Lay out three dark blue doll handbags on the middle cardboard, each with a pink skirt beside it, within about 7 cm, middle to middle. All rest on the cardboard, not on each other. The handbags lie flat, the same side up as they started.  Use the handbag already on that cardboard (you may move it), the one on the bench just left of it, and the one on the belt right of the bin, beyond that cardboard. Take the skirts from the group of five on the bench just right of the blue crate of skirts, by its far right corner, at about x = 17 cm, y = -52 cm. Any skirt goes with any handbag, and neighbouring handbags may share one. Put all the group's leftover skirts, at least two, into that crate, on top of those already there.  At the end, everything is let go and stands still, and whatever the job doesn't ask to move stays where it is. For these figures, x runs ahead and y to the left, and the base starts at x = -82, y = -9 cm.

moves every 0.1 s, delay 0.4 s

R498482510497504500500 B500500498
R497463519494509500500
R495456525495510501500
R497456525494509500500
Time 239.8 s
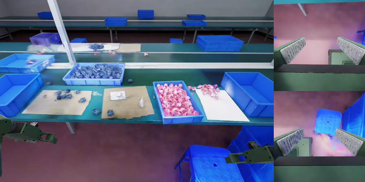C538 R610650317499595533600501501087e617636270 L392648338499594533600501500087e387633280 E500537

R500457523494510499500
R498457523494510500500
R499475514497506500500
R500493504
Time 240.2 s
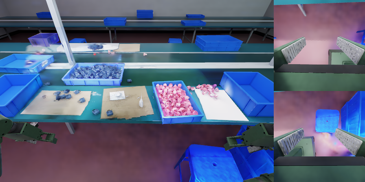C538 R608638323501597525600502490087e619625287 L392648338499594533600501500087e387633280 E500537

hold
hold
hold
B505501503
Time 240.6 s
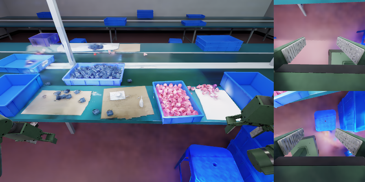C538 R607622332504598517598500478087e624606302 L392648338499594533600501500087e387633280 E500537

B510502506
B515503509
B518504508
B519505510
B519505511
B519505510
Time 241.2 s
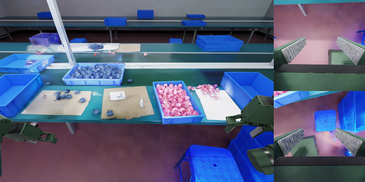C538 R607622332504598517598500478087e624606302 L392648338499594533600501500087e387633280 E500537

B520505510
B520505510
B520505511
B520505511
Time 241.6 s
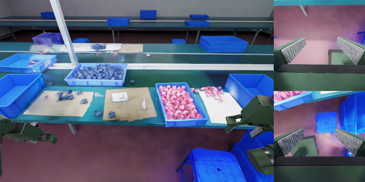C538 R607623331504598517597500478087e624606301 L392648338499594533600501500087e386634280 E500537

B519505511
B519505511
B519505510
B519505510
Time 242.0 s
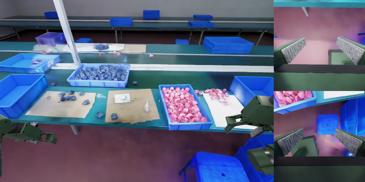C537 R605623334504598517598500479087e622606305 L389649339498594533600501501087e384634281 E500537

B519505510
B519505510
B520505511
B520505511
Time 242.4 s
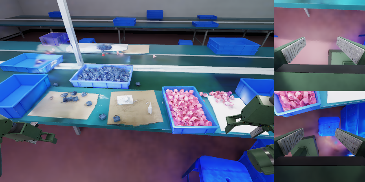C537 R605619335504598517598500478087e622602305 L390645340498594533600501501087e384630282 E500537

B520505511
B520505510
B519505510
B519505511
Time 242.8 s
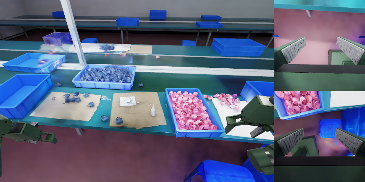C538 R605620330504598517597500477087e622604300 L390646338499594533600501499087e384631280 E500537

B519505511
B519505510
B519505510
B520505510
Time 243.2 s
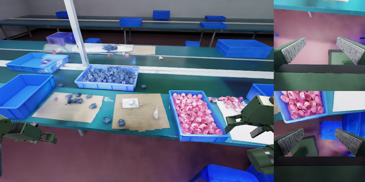C537 R604620333504598517597500477087e621604303 L389646342499594533600501499087e383631284 E500537

B520505510
B520505511
B520505511
B519505511
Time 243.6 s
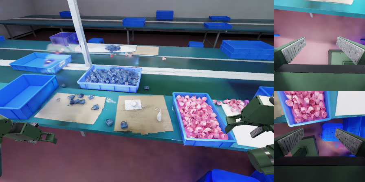C538 R605621331504598517597500477087e622604301 L390646338499594533600501500087e384632280 E500537

B519505511
B519505510
B519505510
B520505510
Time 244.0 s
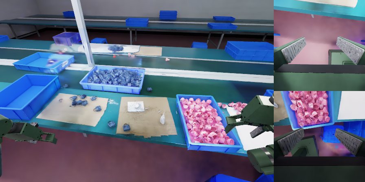C538 R607621326504598517597500478087e623604296 L392646333499594533600501500087e386632275 E500537

B520505511
B520505511
B520505511
B519505511
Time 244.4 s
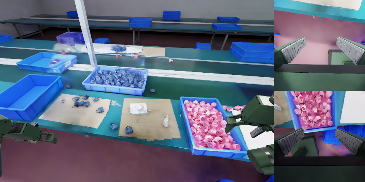C537 R607618332504598517597500477087e624602302 L392644339499594533600501500087e386629281 E500537

B519505510
B519504510
B519504510
B520504510
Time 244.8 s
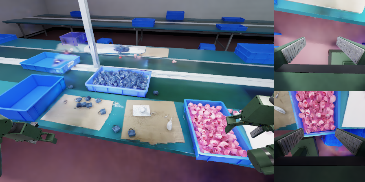C538 R605622333504598517598500478087e622605303 L390647339499594533600501500087e385633281 E500537

B520505510
B520505511
B520505511
B519505511
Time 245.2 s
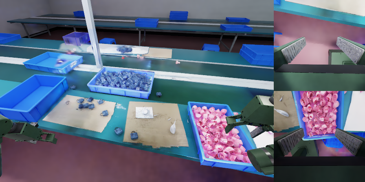C538 R606625332504598517598500478087e622609302 L390651337498594533600501501087e385636279 E500537

B519505511
B519505510
B519505510
B520505510
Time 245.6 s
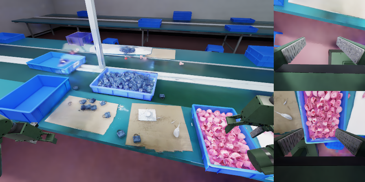C537 R606620332504598517598500478087e623603302 L391645338499594533600501500087e385631280 E500537

B520505510
B520505511
B520504511
B519504511
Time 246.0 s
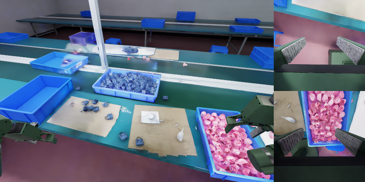C537 R605620334504598517597500477087e621603304 L390645343499594533600501499087e383631285 E500537

B519504511
B519505510
B519505510
B520505510
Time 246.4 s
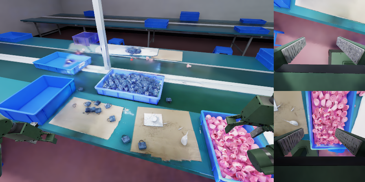C537 R605618333504598517598500478087e622601303 L390643339499594533600501500087e385629281 E500537

B520505510
B520505511
B520505511
B520504511
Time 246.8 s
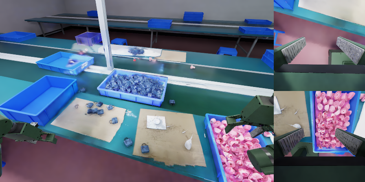C538 R607621333504598517598500478087e624604303 L392647338498594533600501501087e387632280 E500537

B519504511
B519504510
B519505510
B519505510
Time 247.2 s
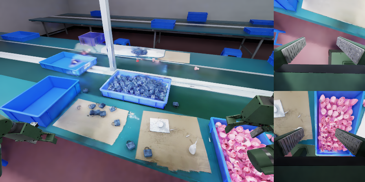C537 R611620334504598517597500478087e628603304 L396645341499594533600501500087e390631283 E500537

B520505510
B520505511
B520504511
B520504511
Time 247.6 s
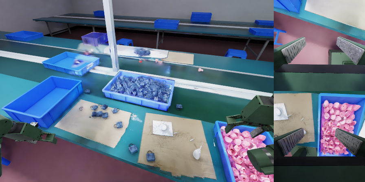C538 R605622331504598517597500477087e622605301 L390648339499594533600501500087e384633281 E500537

B520504510
B519505510
B519505510
B519505510
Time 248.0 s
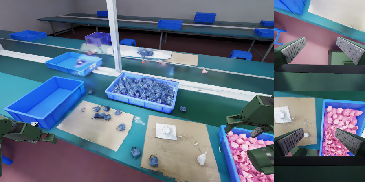C537 R605620333504598517597500478087e622603303 L390645339499594533600501500087e384630281 E500537

B520505511
B520504511
B520504511
B520504511
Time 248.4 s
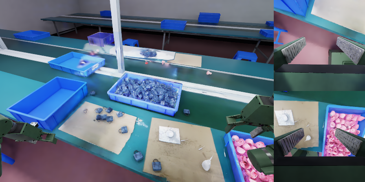C537 R605621331504598517598500478087e622604302 L390646338499594533600501500087e384632280 E500537

B520505510
B519505510
B519505510
B519505511
